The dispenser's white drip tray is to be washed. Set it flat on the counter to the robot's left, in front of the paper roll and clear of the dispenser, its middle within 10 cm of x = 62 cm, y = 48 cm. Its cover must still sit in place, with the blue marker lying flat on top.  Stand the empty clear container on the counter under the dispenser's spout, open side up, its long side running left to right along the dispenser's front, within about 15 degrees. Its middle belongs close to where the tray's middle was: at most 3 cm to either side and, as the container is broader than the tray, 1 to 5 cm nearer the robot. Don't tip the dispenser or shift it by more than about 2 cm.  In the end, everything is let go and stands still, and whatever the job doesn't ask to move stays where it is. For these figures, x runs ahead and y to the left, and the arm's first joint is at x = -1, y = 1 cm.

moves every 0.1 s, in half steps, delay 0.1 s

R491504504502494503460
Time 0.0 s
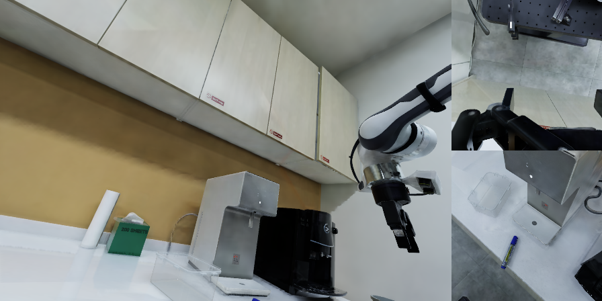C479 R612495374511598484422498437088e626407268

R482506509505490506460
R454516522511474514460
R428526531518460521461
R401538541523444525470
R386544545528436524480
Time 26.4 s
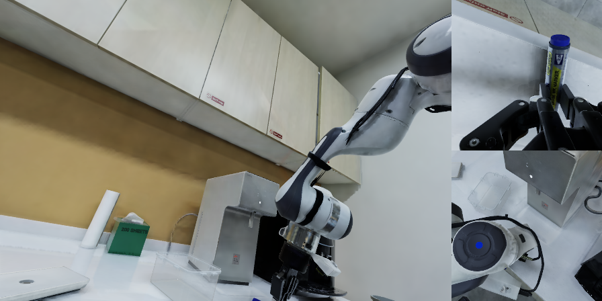C479 R543548401475596509439492421018e594409317

R500486500500500500482
R500474500500500500482
R498442497
R496416491
R487384475
R481362464
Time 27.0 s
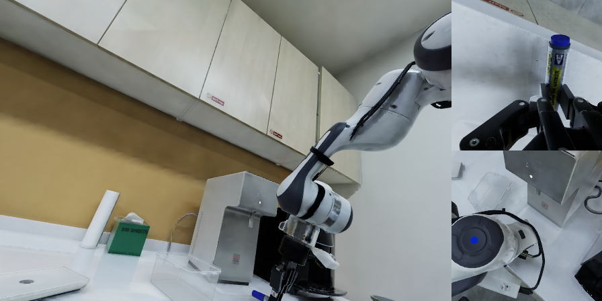C479 R542542402475596511440493421018e596407313

R483372460
R489390461
R499432471
R507466480
R510492487498502494490
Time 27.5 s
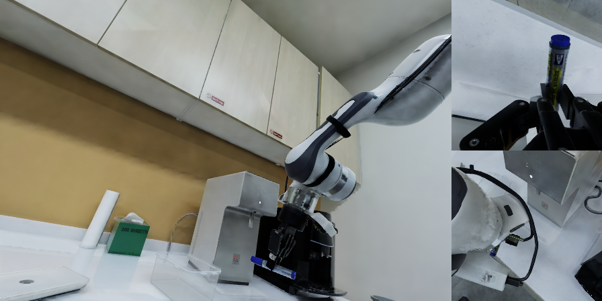C479 R537522398472596511440492420018e604404300

R513502490498502494490
R511502492498502494490
R509500496498502494490
R508498497
R505496496
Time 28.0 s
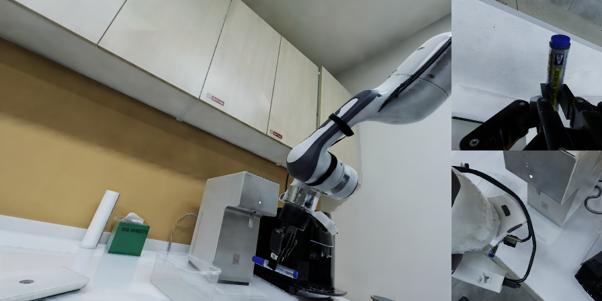C479 R538522397474596510440492421018e605403299

R503496498
R503496500
R502496503
R502498503
hold
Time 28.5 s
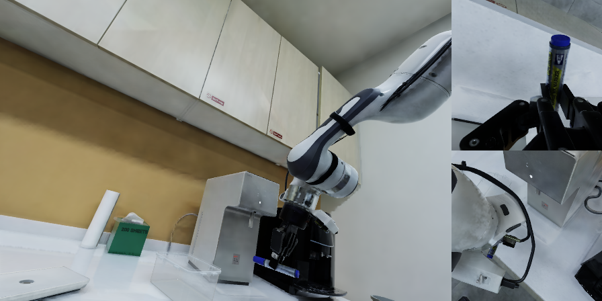C479 R539521396475596510439492421018e606403299

hold
hold
hold
R485498496500504500490
R471496491500506500490
R434490479498516501490
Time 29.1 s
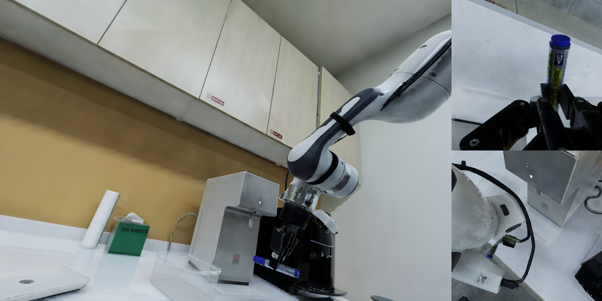C479 R538521396475596510439492421018e605403298

R403486467500524503490
R368484456501536504490
R342486448501544504490
R324494444502552506490
R317502444500556507490
